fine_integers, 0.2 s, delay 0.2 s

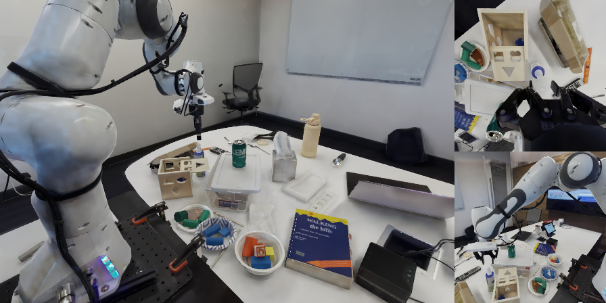R 581 364 229, -1 0 -100, 58 81 0, 52. Camera -20 -459 646, 62 64 -45, 71 -70 -2
58107,36433,22855,-9627,-29814,-28,5185

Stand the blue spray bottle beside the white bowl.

57797,36725,19948,-9682,-29814,-27,5176
